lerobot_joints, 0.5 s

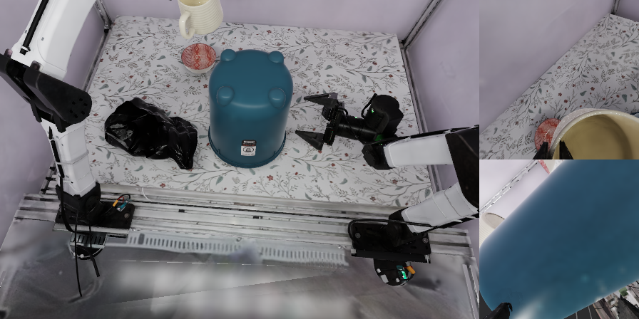R joints 22 92 24 58 -53 119, 273 -143 152, 26 96 -10, -58 7 -81, 94. L joints -21 118 140 -60 14 23, 480 167 362, 63 -51 -58, -71 -68 -17, 10. Camera -155 4 768, 42 2 -91, 8 -100 2
{"right_j1.pos": 22.3, "right_j2.pos": 91.7, "right_j3.pos": 24.1, "right_j4.pos": 58.0, "right_j5.pos": -52.8, "right_j6.pos": 118.7, "right_grip.pos": 99, "left_j1.pos": -21.2, "left_j2.pos": 118.0, "left_j3.pos": 140.4, "left_j4.pos": -59.9, "left_j5.pos": 14.4, "left_j6.pos": 22.5, "left_grip.pos": 10}

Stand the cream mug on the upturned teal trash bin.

{"right_j1.pos": 22.3, "right_j2.pos": 91.7, "right_j3.pos": 24.1, "right_j4.pos": 58.0, "right_j5.pos": -52.8, "right_j6.pos": 118.7, "right_grip.pos": 100, "left_j1.pos": -25.8, "left_j2.pos": 105.5, "left_j3.pos": 142.3, "left_j4.pos": -73.3, "left_j5.pos": 13.8, "left_j6.pos": 19.8, "left_grip.pos": 0}
